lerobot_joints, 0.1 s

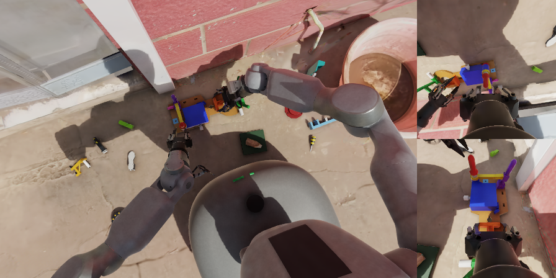R joints -2 78 -83 37 43 0 -37, 507 2 29, 1 50 -86, 100 -2 1, 60. L joints 33 -37 46 -103 102 -14 42, 437 175 141, 57 -14 -81, 22 97 -1, 31. Camera 312 99 1142, 5 -2 -100, -32 -95 0
{"right_j1.pos": -2.3, "right_j2.pos": 78.1, "right_j3.pos": -83.1, "right_j4.pos": 36.8, "right_j5.pos": 43.2, "right_j6.pos": -0.5, "right_j7.pos": -37.0, "right_grip.pos": 62, "left_j1.pos": 33.0, "left_j2.pos": -37.0, "left_j3.pos": 45.7, "left_j4.pos": -102.9, "left_j5.pos": 101.7, "left_j6.pos": -14.1, "left_j7.pos": 41.6, "left_grip.pos": 33}

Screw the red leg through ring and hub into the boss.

{"right_j1.pos": -2.3, "right_j2.pos": 78.1, "right_j3.pos": -83.1, "right_j4.pos": 36.8, "right_j5.pos": 43.2, "right_j6.pos": -0.5, "right_j7.pos": -37.0, "right_grip.pos": 19, "left_j1.pos": 29.9, "left_j2.pos": -38.1, "left_j3.pos": 41.5, "left_j4.pos": -105.2, "left_j5.pos": 89.7, "left_j6.pos": -21.3, "left_j7.pos": 48.6, "left_grip.pos": 33}
